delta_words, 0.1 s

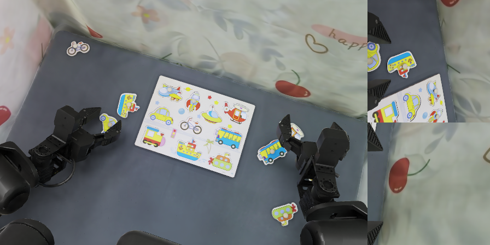R 317 878 228, 14 57 81, 98 1 -17, 108. L -208 957 247, 38 71 60, 84 0 -54, 62. Camera 1015, 0 97 24, 100 0 0

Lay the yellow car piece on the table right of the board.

L left 5 down 8 near 6 cw 1 open 2
